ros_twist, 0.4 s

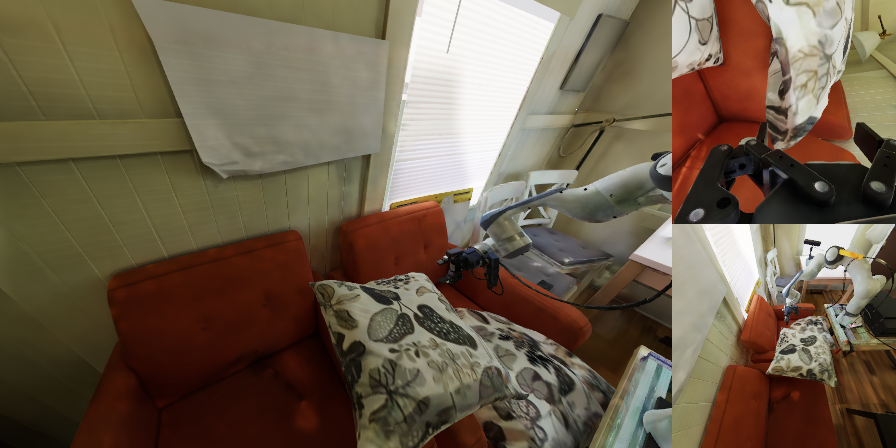R 566 0 -24, 20 95 -25, 22 21 95, 87. Camera 256 663 548, 73 -45 -52, -50 -86 3

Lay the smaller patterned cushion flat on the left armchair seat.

twist: {linear: {x: 0.012, y: 0.079, z: -0.023}, angular: {x: 0.00, y: 0.00, z: 0.00}}
gripper: {position: 0.088}
